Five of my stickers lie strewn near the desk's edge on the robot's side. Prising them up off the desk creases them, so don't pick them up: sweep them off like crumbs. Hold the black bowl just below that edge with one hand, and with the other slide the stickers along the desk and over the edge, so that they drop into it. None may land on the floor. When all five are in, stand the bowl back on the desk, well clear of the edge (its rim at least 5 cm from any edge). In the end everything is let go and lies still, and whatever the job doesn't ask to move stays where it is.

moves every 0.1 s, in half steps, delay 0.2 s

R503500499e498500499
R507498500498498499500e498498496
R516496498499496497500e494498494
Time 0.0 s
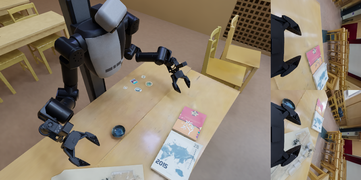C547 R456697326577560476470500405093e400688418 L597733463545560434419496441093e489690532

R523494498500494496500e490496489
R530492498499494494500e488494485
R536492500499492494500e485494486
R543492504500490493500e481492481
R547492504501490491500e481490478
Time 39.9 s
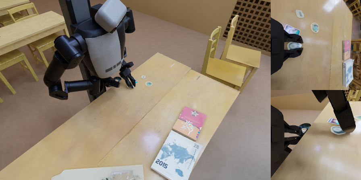C547 R454762517526575561471566430007e375679431 L496751496549579463440499420020e452640581

L471504522504500505500
L469504523504500505500
L469504523504500505500
L469504523504500505500
L475504520
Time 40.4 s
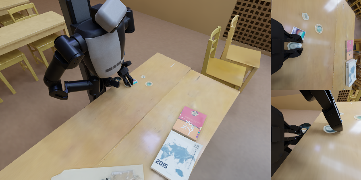C547 R454762517526575561471566430007e375679431 L491751500547581464440500420020e452636582

L474504521504500505500
L471504522504500505500
L469504525504502505500
L469504525504502505500
L468504524504500505500e488480497
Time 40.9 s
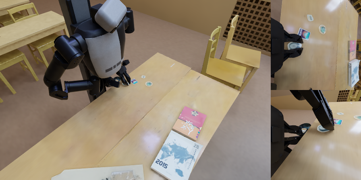C547 R454762517526575561471566430007e375679431 L485751504545583466440499420020e451633583

L474504519e486484496
L475504520505500503500
L473504523505500503500
L468504524504500505500
L475504520
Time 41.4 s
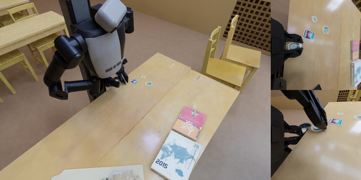C547 R454762517526575561471566430007e375679431 L481751508543584467440500420020e450629583

L476504518504500505500
L473504520504500505500
L468504524504502505500
L467504526504502505500
L468504524506500506500
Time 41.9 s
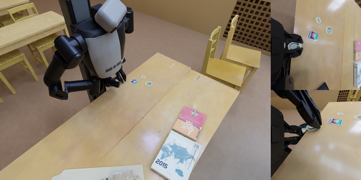C547 R454762517526575561471566430007e375679431 L476751511541586469440499420020e449626584

L468504524506500506500
L469504525
L469502525
L470502524
L477502516
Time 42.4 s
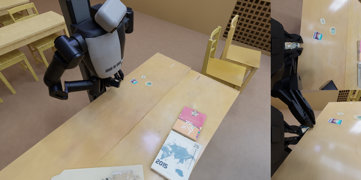C547 R454762517526575561471566430007e375679431 L470751516539587470440500420020e449623584

L490496508
L502486497
L507480493
L509482494
L510484495
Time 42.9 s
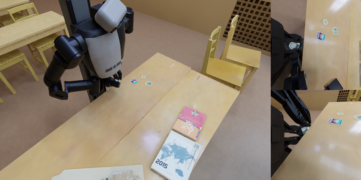C547 R454762517526575561471566430007e375679431 L466750518538588471440500420020e449621584

L510486495
L509488497
L508488495
L509488497
L510490495
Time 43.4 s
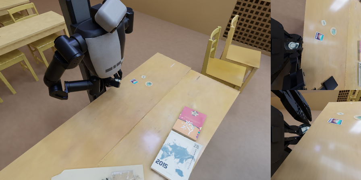C547 R454762517526575561471566430007e375679431 L467747518538588471440500420020e450619585

L509490497
L510490495
L508490495
L510490495e495490497
L509490497
